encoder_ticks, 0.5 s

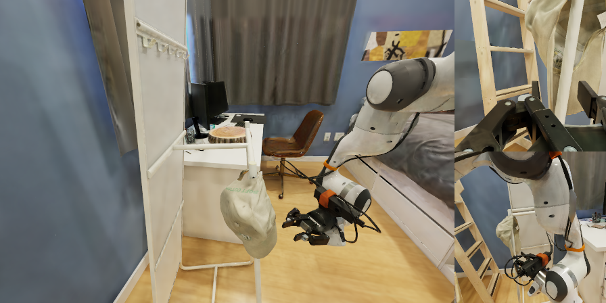R joints -27 62 0 -112 61 75 0, 383 86 44, -5 98 18, 100 4 9, 44. Camera 101 420 481, 84 -38 -39, -43 -90 -3
1744,2756,2049,774,2744,2898,2053,44

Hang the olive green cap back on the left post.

1733,2796,2042,836,2709,2858,2076,44
